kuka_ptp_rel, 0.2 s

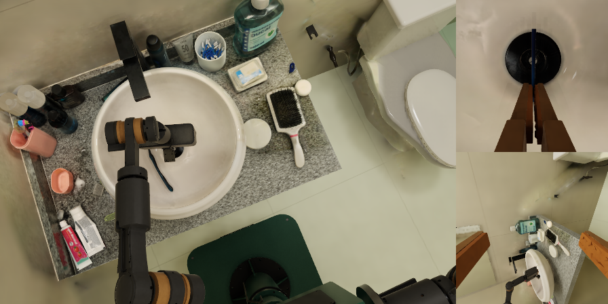R joints 156 12 106 146 109 -88 -33, 184 -492 296, 92 1 -38, -38 0 -92, 72. L joints 164 -132 122 41 135 -65 3, 556 80 56, 9 -4 -99, 30 95 -1, 1. Camera 314 16 1122, 15 -6 -99, -37 -93 0

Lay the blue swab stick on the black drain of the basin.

L: PTP_REL {A1 0.92, A2 -0.01, A3 0.17, A4 -0.26, A5 0.09, A6 0.68, A7 -0.27}
L: GRIP(0.0)
